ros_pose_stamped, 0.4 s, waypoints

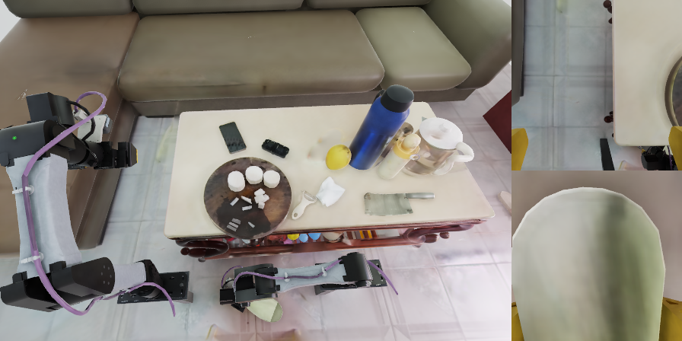R -1 52 25, 9 7 -99, 86 -52 3, 72. L 280 357 764, 48 -1 -88, 0 -100 1, 93. Camera -107 -3 1290, 53 -3 -85, -6 -100 0
right_pose: {position: {x: -0.0009, y: 0.0522, z: 0.0251}, orientation: {x: -0.869, y: -0.491, z: -0.055, w: 0.011}}
right_gripper: {position: 0.0718}
left_pose: {position: {x: 0.2801, y: 0.3569, z: 0.7636}, orientation: {x: 0.969, y: 0.002, z: 0.248, w: 0.003}}
left_gripper: {position: 0.0930}

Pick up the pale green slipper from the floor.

right_pose: {position: {x: 0.0048, y: 0.0633, z: 0.0174}, orientation: {x: -0.861, y: -0.502, z: -0.075, w: 0.040}}
right_gripper: {position: 0.0305}
left_pose: {position: {x: 0.2800, y: 0.3568, z: 0.7636}, orientation: {x: 0.969, y: 0.002, z: 0.248, w: 0.004}}
